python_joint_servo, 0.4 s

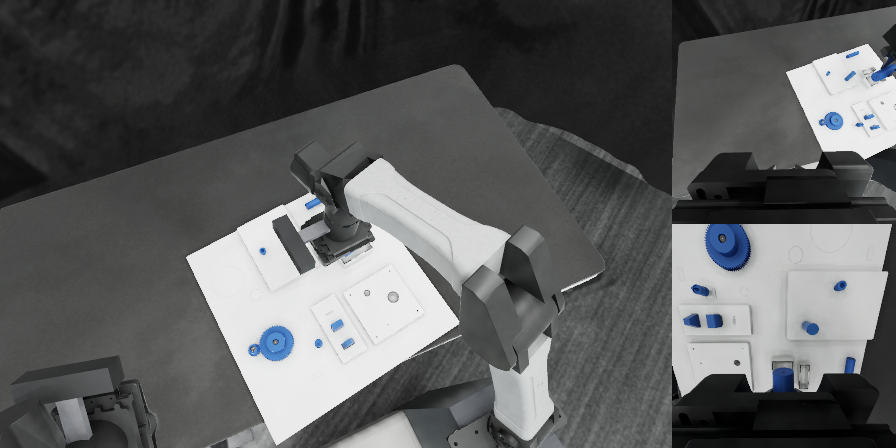R joints 16 121 103 -71 -6 -79, 395 -156 70, -1 11 -99, 99 10 0, 29. L joints 1 62 61 -56 9 13, 239 236 173, 55 -15 -82, -26 -97 0, 30. Camera 147 0 762, 38 -18 -91, -43 -90 0
right.servo_j([0.287, 2.116, 1.801, -1.235, -0.111, -1.383])
right.gripper.move(0.029)
left.servo_j([0.012, 1.080, 1.068, -0.977, 0.160, 0.230])
left.gripper.move(0.030)

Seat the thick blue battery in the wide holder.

right.servo_j([0.306, 2.134, 1.767, -1.190, -0.093, -1.364])
right.gripper.move(0.016)
left.gripper.move(0.032)
